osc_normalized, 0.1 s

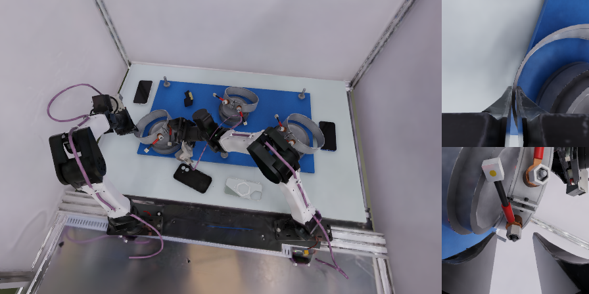R 377 188 115, 20 89 -40, -15 43 89, 46. L 396 374 55, 57 -12 -81, 23 -92 30, 5. Camera -149 -25 937, 47 3 -88, 3 -100 -1

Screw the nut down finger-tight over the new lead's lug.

[0.000, 0.000, 0.000, 0.000, 0.000, 0.000, 0.99, 0.000, 0.000, 0.000, 0.000, 0.000, 0.000, 1.00]
